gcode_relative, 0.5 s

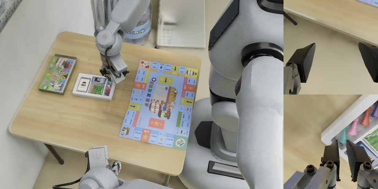R 493 -35 42, 11 -11 -99, 68 73 0, 13. L 391 370 143, 17 -47 -87, -94 -34 0, 61. Camera 198 638 1101, 11 -50 -86, -98 -21 -1

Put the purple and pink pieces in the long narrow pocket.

T1 G91 G1 X-69.4 Y-9.1 Z12.5 A7.4 B8.1 C-5.6 S19.5
T2 G91 G1 X0.0 Y0.0 Z0.0 A0.0 B0.0 C0.0 S61.2
